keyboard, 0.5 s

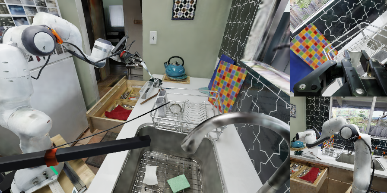R -19 245 846, 84 19 -51, -52 57 -64, 25. Camera 796, 0 49 87, 100 0 0

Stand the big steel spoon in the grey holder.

> d10 s79 k20 q18 j1 x25
